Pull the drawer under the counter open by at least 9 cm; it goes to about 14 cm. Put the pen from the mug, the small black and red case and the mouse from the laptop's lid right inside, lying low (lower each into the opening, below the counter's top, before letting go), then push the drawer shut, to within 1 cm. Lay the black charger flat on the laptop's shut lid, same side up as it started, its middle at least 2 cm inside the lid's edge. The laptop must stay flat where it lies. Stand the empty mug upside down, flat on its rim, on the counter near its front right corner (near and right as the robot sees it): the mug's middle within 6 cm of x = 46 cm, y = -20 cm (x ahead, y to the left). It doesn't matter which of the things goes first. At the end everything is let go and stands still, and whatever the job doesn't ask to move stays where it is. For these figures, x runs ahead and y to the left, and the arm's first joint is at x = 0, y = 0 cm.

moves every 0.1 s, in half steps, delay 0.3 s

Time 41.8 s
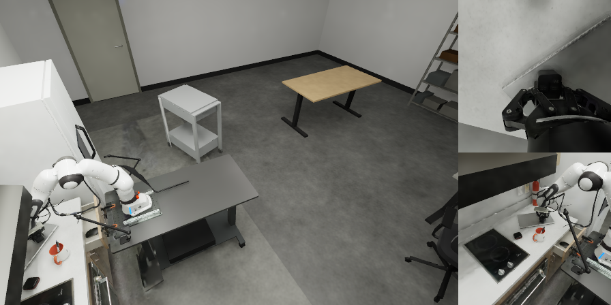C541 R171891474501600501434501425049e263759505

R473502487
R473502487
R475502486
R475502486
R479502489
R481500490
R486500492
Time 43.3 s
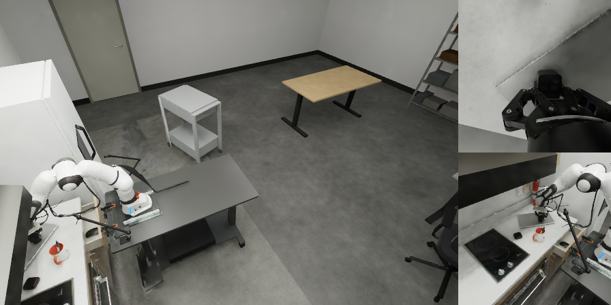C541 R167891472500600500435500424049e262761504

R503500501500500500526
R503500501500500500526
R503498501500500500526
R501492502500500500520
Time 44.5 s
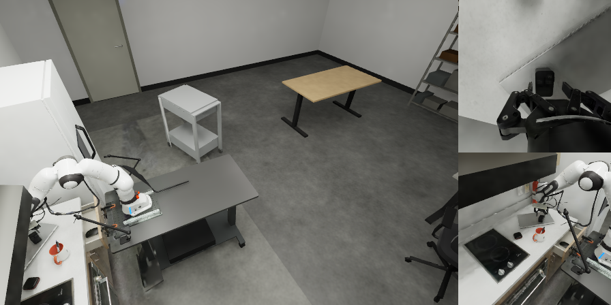C541 R166883471500600499435500424075e263758506

R527462469505504502500
R511474496505504502500
R504480511503504503500
R501480515503506503500
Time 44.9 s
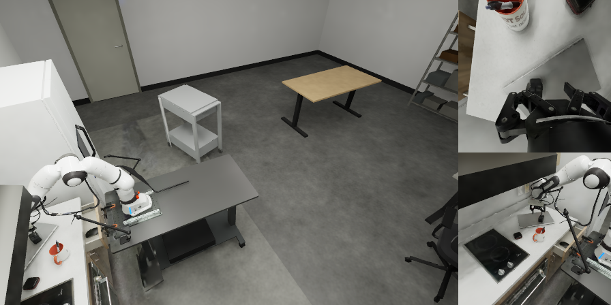C541 R173870458502600498436500423082e270754506

R502480512503504503500
R502480510503504503500
R505482509
R507486506
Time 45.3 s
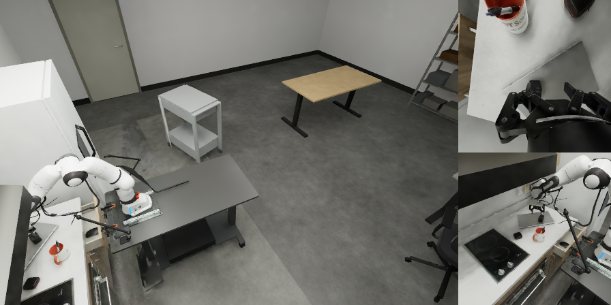C541 R174870457501600499436500423082e270753505

R508492505
R508498503
R507502502
R504504499
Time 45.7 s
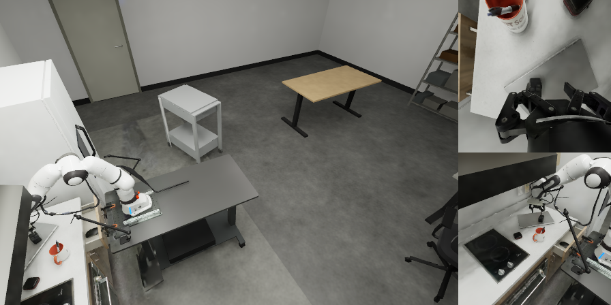C541 R173867458500600500435500424082e271753506

R501504497
R500502496
R499502496
R499500496
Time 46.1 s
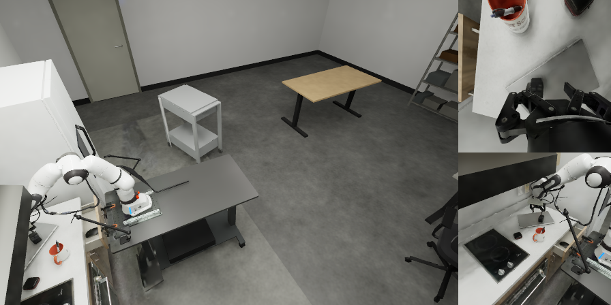C541 R174867459500600500435500424082e272752507

R497500497
R497500497
R497500497
R497500499
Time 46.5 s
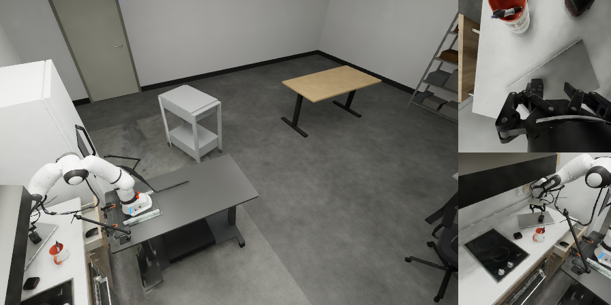C541 R175867458501600500435501424082e272752507

R496500500
R499504492501498502500e497504497
R508516476504490500500e493510492
R521532449507478497500e484520485
R535552423511466496500e473534478
R544568397512456493500e459550471
R550580378512450493500e449564466
R555580364510446492500e440574465
R557572356507444491500e435580469
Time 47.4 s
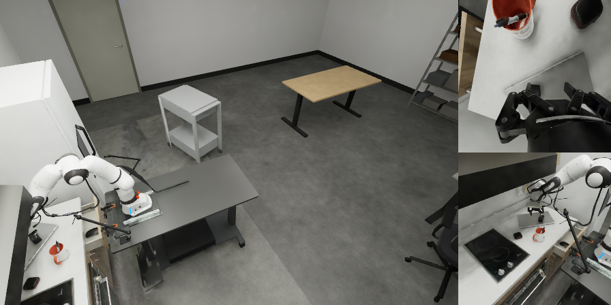C541 R181871450501600504445504416082e271753505

R553556353501446491500e432582474
R546536356497450493500e433582483
R534518363492458495500e436578488
R521502376490464495500e441574492
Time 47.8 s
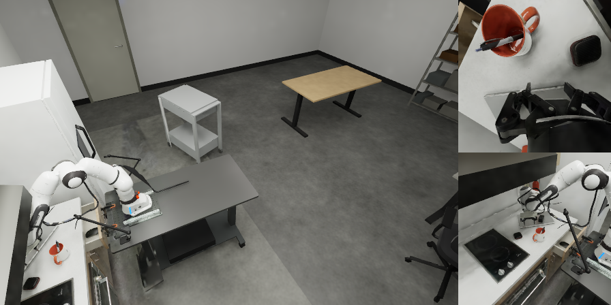C541 R193880430500600509473509404082e266760502

R510492396487472494500e447566497
R499490419487480494500e454558498
R490494446492488495500e463548499
R487504473496494495500e473540497
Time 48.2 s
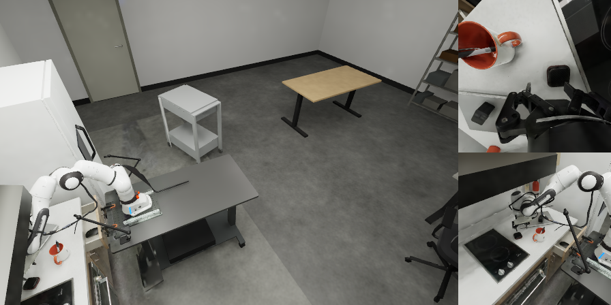C541 R202881409498600505497505400082e259767500

R487512488500498494500
R490514495502500493500
R491514499502500493500
R493514498502498495500
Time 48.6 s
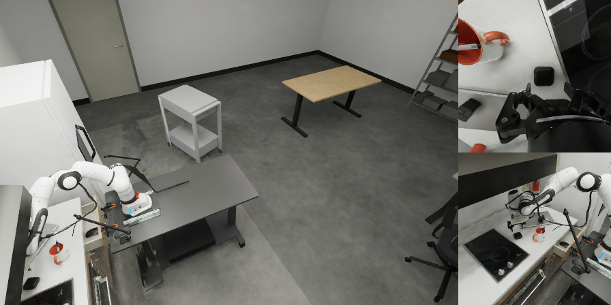C541 R202878400497600499504499400082e256771501

R494512500502498495500
R493512498
R495508498
R496504500
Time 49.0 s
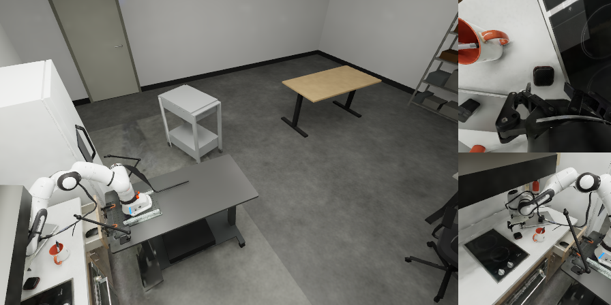C541 R202878400498600500504500400082e255772501

hold
hold
R503496501
R503498501
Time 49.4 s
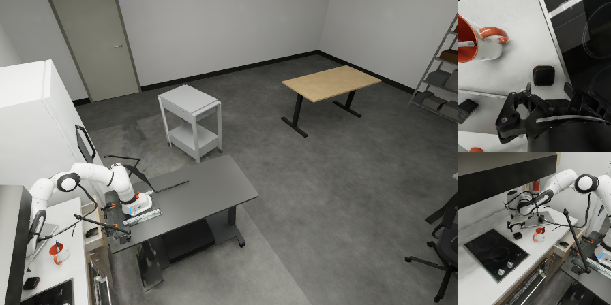C541 R201880400500600500504500400082e254774500

hold
hold
hold
hold
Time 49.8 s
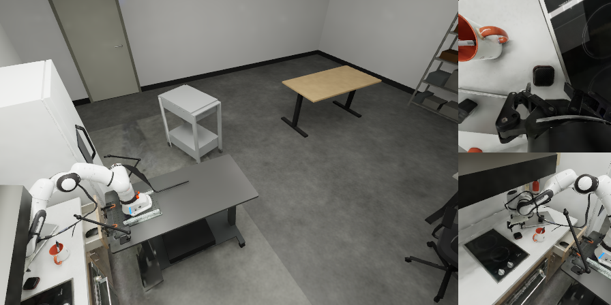C541 R201880400500600500505500400082e253775500

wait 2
R501506504
R503514503
R503534503
R503552503
R503566501
R500572496499498503500
R498574490
R498574488
R495562487495502504500
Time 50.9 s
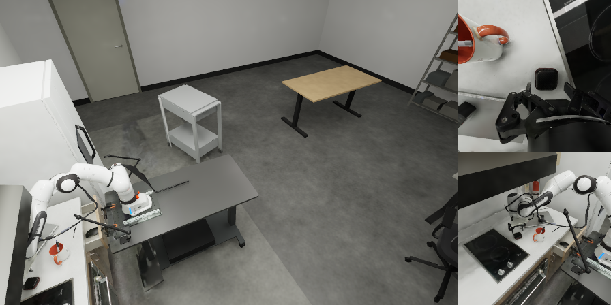C541 R202886401502600502506502400082e252777500

R492552486495502504500
R492532484495502504500
R489518483495502504500
R489510483493502505500
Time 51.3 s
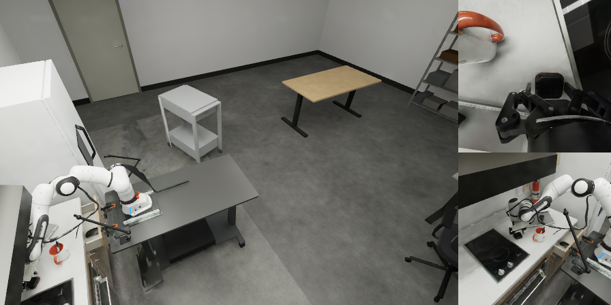C541 R203895402502600503507502400082e251781498

R488506481493504505500
R489506483495502504460
R490506485495502504460
R493508488497502503460
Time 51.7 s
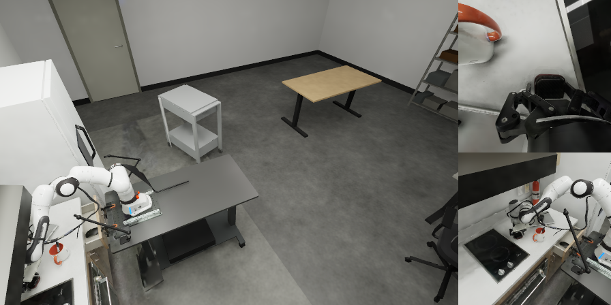C541 R203897402502600502507502400082e251782498

R495508491497502503460
R498488494499502503460
R499470496500502500460
R498442507
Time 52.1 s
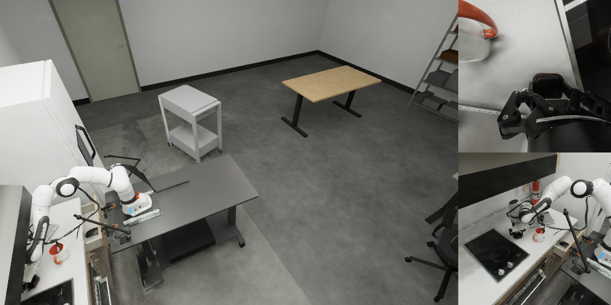C541 R202897401501600501507500400073e251782498

R497418516
R488412564502494499490
R481414612503488497490
R485432664504482494490
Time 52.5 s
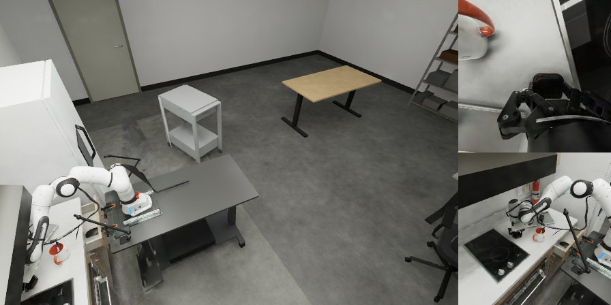C541 R201895399499600499507499400073e251781498

R495446695506478493490
R518460705504478494490
R542468706502478495490
R561472706503478497490
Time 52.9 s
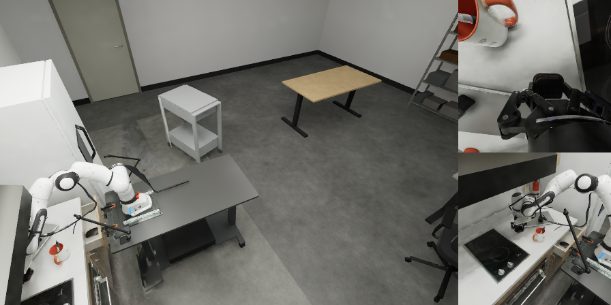C541 R194887407498600499509499400073e250775504

R568472707503480497490
R573474710504480499490
R571476710504480499490
R574480711504482499490
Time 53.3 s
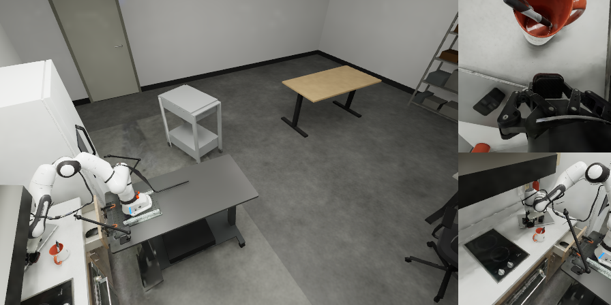C541 R192884436499600498520499402073e252761522

R575482709504482500490
R577486708506484500490
R576488706506484500490
R578492706507484502490
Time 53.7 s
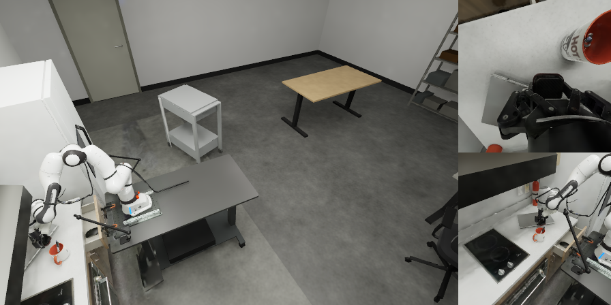C541 R196882463500600497528497404073e261749536

R578496704507484502490
R581502702508484503490
R583508702510486503490
R586514698510486503490
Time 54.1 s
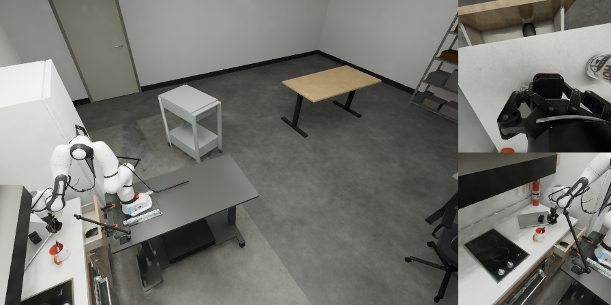C541 R201881490501600496534496406073e274740543

R587520696509486501490
R588526693509486501490
R590530691507488502490
R576538644506490500490
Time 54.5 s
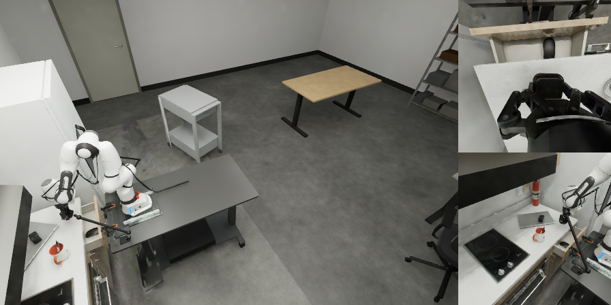C541 R208883517500600496541496409073e285735543

R564546600506494498490
R548536552504494499490
R538526522
R533518509
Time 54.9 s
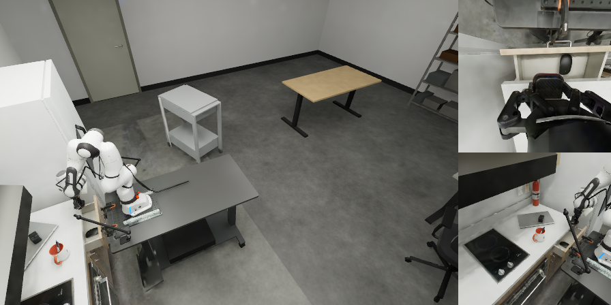C541 R216887541499600499545499411073e290734544

R531512508
R530510510
R530510510
R527508509
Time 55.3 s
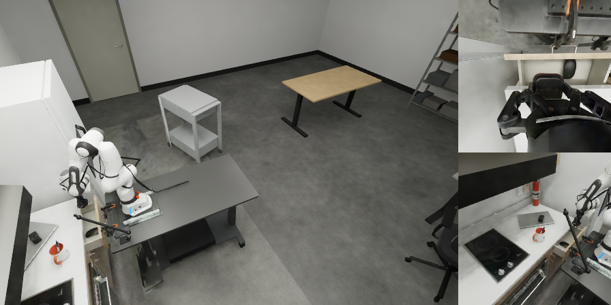C541 R217890545499600499546500411073e288734547

R518504508
R508500505
R501498504
R499496503
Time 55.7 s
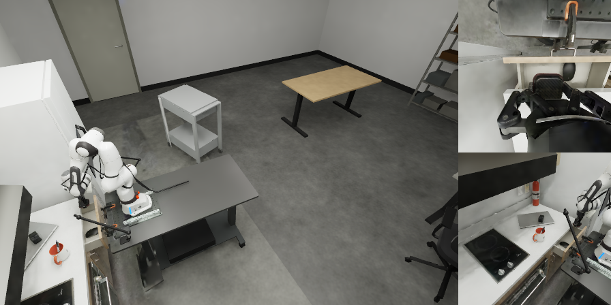C541 R220891545500600499546499411073e288734547

R499496503
R499496503
hold
hold
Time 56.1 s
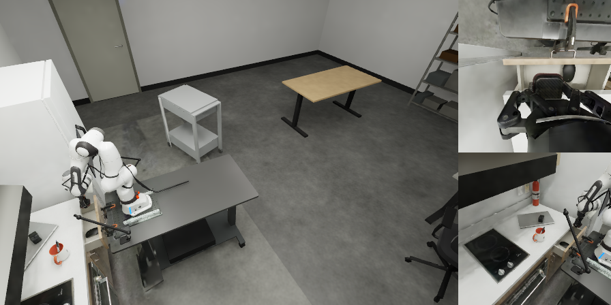C541 R221891546500600499547499412073e288734547

hold
hold
hold
hold
R501508497
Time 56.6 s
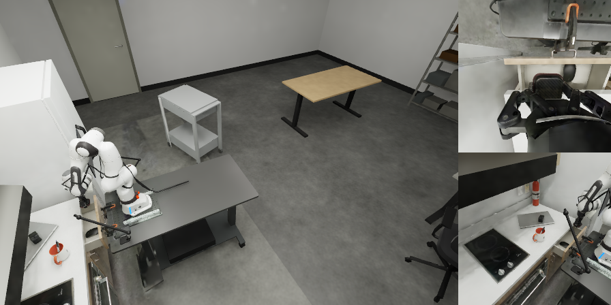C541 R221891546500600500547500412073e289734547

R499516498
R499538498
R496556495
R494576489496506500490
R491586482493508498490
R488592479492508497490
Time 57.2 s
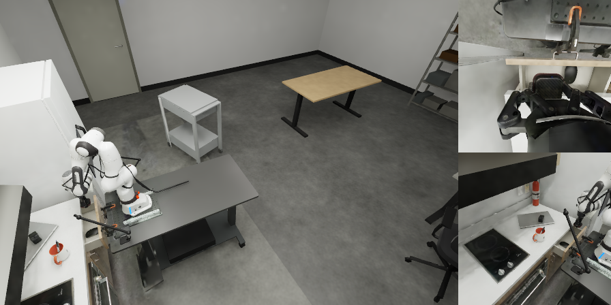C541 R221892547499600503550503413073e287735548

R485594482494508496490
R484598487494506496490
R486602490497506497490
R487606494497506497490
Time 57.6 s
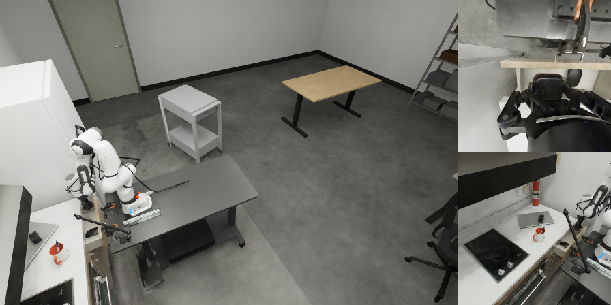C541 R222901547499600502549502413073e277739555

R490610497
R491608499
R490606502
R491596504
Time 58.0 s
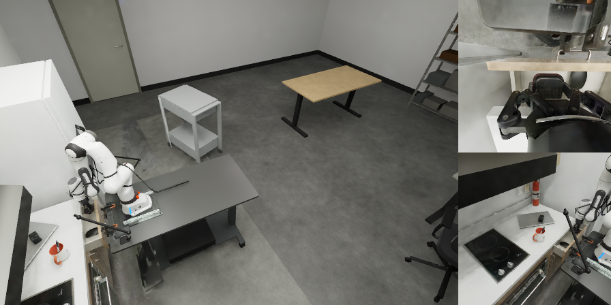C541 R222912546499600500548500413073e264747556

R489588504
R489580506
R489574506
R492564507
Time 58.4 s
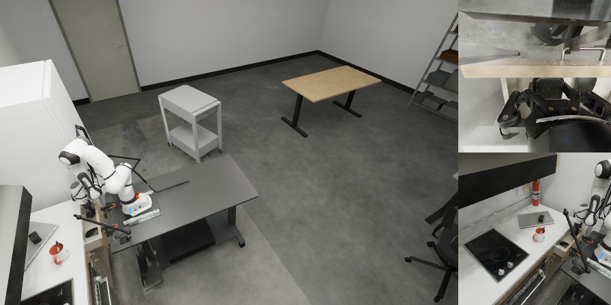C541 R222923545500600499548499412073e252757551

R492554507
R493540509
R493530509
R493522509
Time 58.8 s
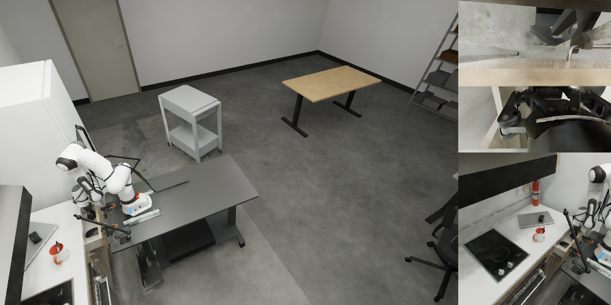C541 R222931545500600498548498412073e246764548

R495520508
R495518508
R495518508
R496518506
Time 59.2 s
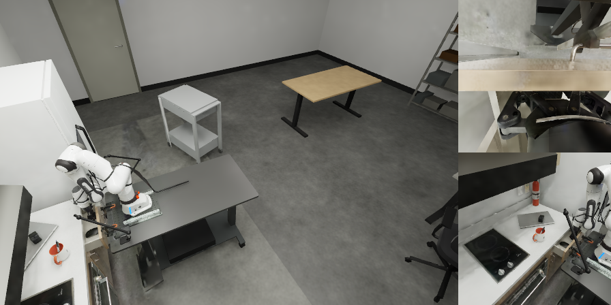C541 R221933545501600498549498413073e244766547

R497514503
R498508501
hold
hold
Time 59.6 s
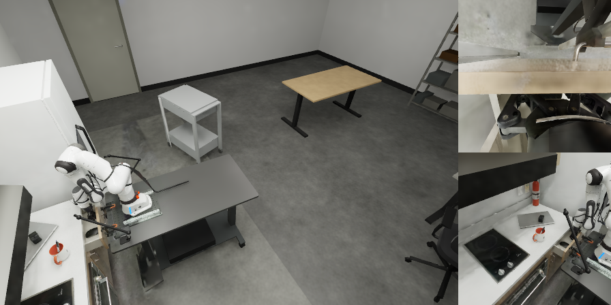C541 R221934546500600499547499412073e243768546

hold
R500496500
R502496499
R502496499
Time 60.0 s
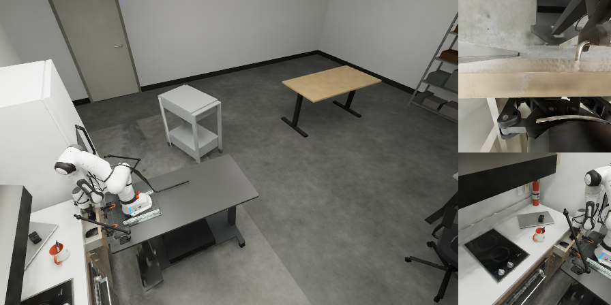C541 R220936546501600500547499412073e242769545

hold
R502496499
R502496499
R502496499
R502496499500500500514
R502496499500500500510
R503492501500500500510
R503488501500500500505
R504468500
R507450502499500503500
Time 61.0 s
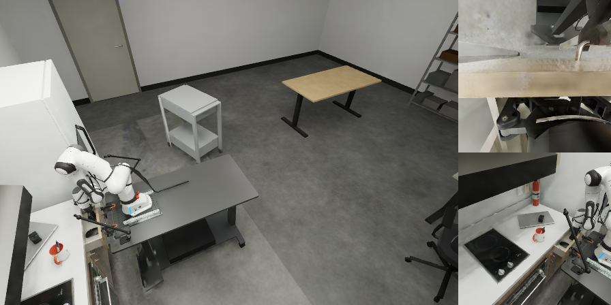C541 R220936546500600500547499412080e242769545

R508430503500500500500
R510416505
R512406508504498494500
R513400512505496492500
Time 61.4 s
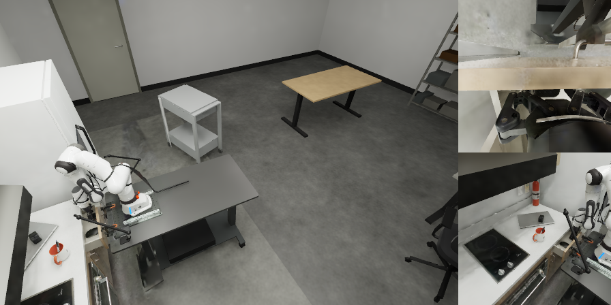C541 R220933545499600499546500411082e243767545

R511384513508494488500
R510372515511494485500
R512352515514494480500
R514336514515494477500
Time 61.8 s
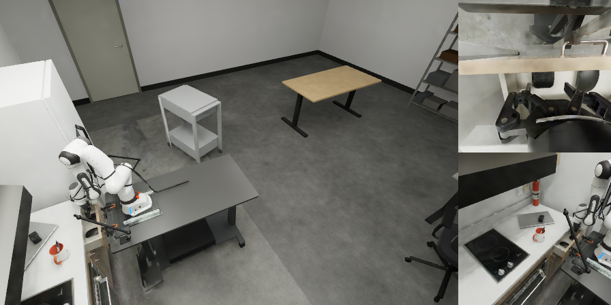C541 R219921544500600499545499411082e254755553

R519324499514494480460
R523318487513492484460
R526318473511492489460
R527318464509492495464
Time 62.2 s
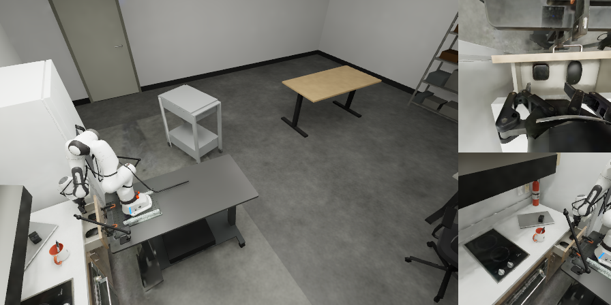C541 R217901543509600502544498410081e274742555

R525318458507492497473
R519316450506494498481
R515320445504494499489
R512324446
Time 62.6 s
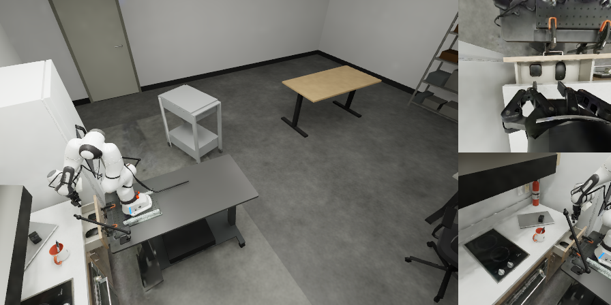C541 R218876538514599505544498410050e298733538

R510362458
R509396469497496497500
R508442482496496495500
R507472491495496493500
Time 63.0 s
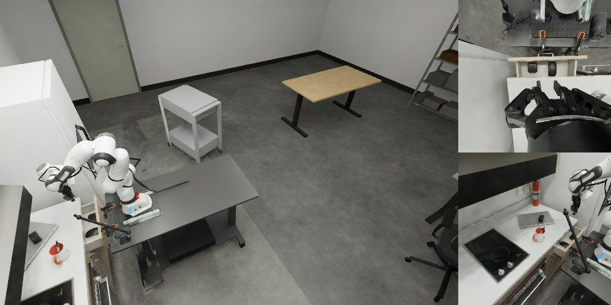C541 R220851529512599509545502411035e319733527

R507488495495496493500
R505492496495496491500
R505494496495496491500
R504494494497496493500
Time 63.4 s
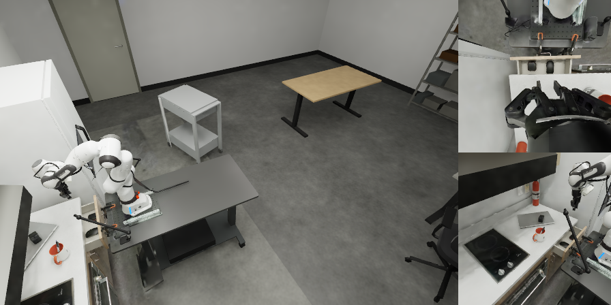C541 R220841527511599509545503411035e326735525

R502494493498496494500
R498496494
R497500497
hold
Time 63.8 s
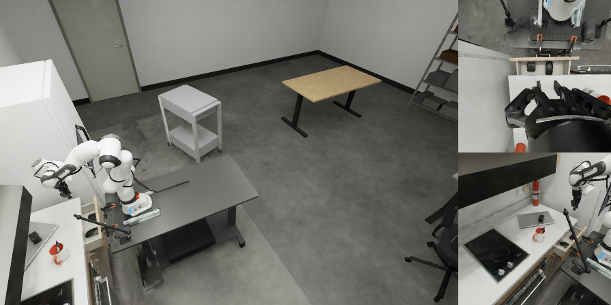C541 R221841527512599508546502411035e326735525

hold
hold
hold
hold
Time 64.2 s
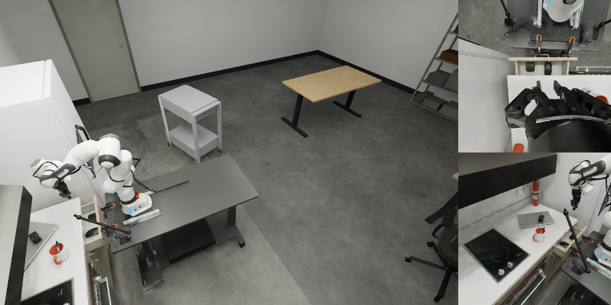C541 R221840526514599507547500412035e325735526

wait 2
R502502499502498499500e497500499
R507512495506492493500e484496504
R514528486511482485500e463492510
R519546476519468476500e434488517
R521560464523456470500e405486525
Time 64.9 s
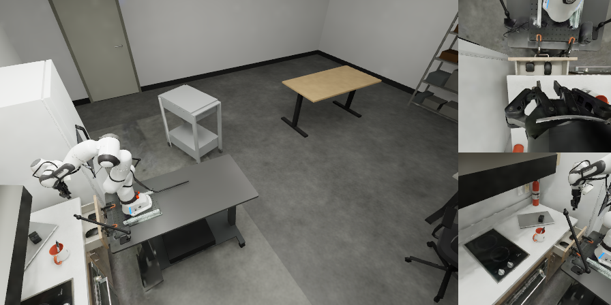C541 R221841526514599507547500412035e324734526

R520570452525444465500e379488535
R519576437526436462500e356492542
R515578422526428460500e335502545
R510576402523422464500e321516547
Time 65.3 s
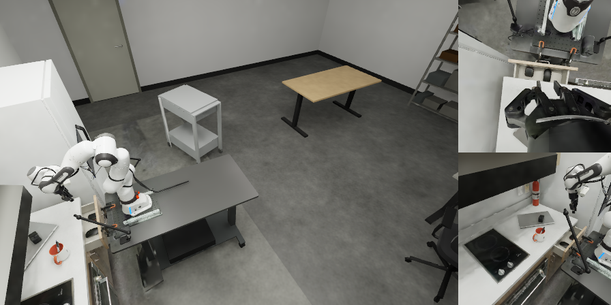C541 R225846523523595519561501421035e317733527

R502574382516418470500e312530546
R497568362510418477500e309546545
R492558345502420482500e311562544
R489546331492424490500e318576544
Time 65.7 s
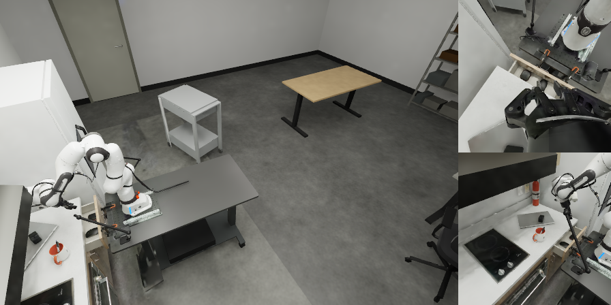C541 R228856513527586543587496452035e299733532

R487534321485432495500e325588541
R488522316478440500500e336598535
R490510317473448502500e351604529
R491500326469458503500e367606523
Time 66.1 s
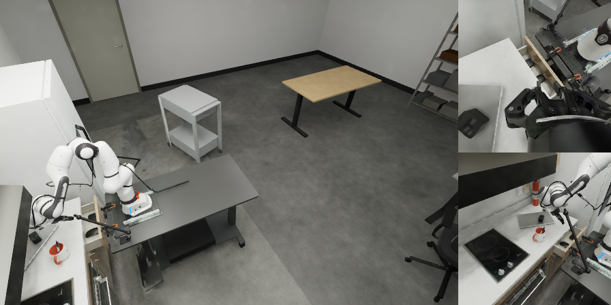C541 R227863492511583555599490495035e276740537

R495494341469468503500e384602516
R497492364472476504500e405594510
R503494390477484502500e424580503
R508500420484490502500e445562497
